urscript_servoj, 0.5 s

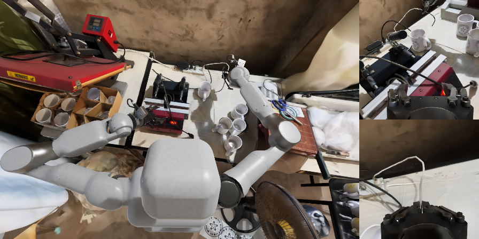R joints -153 -38 121 76 135 -37 49, 711 -335 141, 56 -1 -83, -25 -95 -16, 4. L joints -53 -19 78 -138 -101 41 -17, 407 62 226, 52 -51 -69, -79 -60 -15, 69. Camera 11 -29 1108, 37 0 -93, 1 -100 1
servoj([-2.6777, -0.6588, 2.1184, 1.3187, 2.3639, -0.6447, 0.8581]) # right
rq_move(244) # right
servoj([-0.9218, -0.3326, 1.3572, -2.4015, -1.7655, 0.7157, -0.2885]) # left
rq_move(54) # left

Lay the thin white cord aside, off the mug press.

servoj([-2.6784, -0.6813, 1.8506, 1.2286, 1.9096, -0.6665, 0.4111]) # right
rq_move(255) # right
servoj([-1.2968, -0.6627, 1.6444, -2.3547, -1.6542, 0.7127, 0.0030]) # left
rq_move(76) # left
